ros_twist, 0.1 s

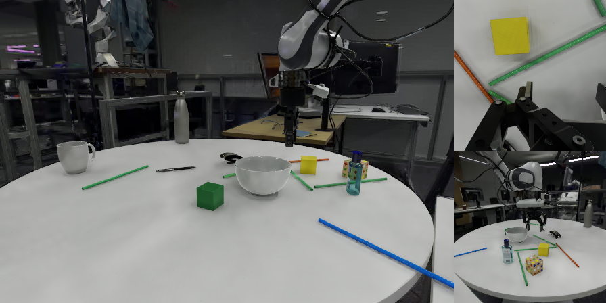R 545 -202 112, -2 -2 -100, -29 96 -2, 74. Camera 189 597 303, 58 -77 -25, -80 -60 0

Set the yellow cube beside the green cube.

twist: {linear: {x: -0.048, y: -0.173, z: -0.075}, angular: {x: -0.01, y: 0.01, z: 0.09}}
gripper: {position: 0.074}
